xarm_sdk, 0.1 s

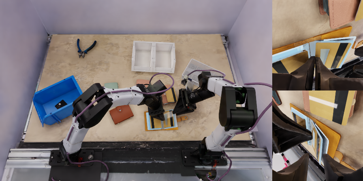R 214 -191 52, -6 73 -68, 6 -68 -73, 25. L 195 -123 18, 1 -46 -89, 4 -89 46, 0. Camera -162 10 959, 48 0 -88, 0 -100 0
right.set_servo_cartesian([213.7, -190.5, 52.1, -132.7, -0.2, 4.9])
right.set_gripper_position(257)
left.set_servo_cartesian([194.8, -122.7, 17.6, 152.8, 0.5, 2.3])
left.set_gripper_position(0)

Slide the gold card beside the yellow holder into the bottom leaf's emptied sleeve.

right.set_servo_cartesian([213.9, -184.9, 47.0, -132.8, 0.2, 4.7])
right.set_gripper_position(254)
left.set_servo_cartesian([194.3, -120.8, 13.6, 153.7, 0.4, 2.5])
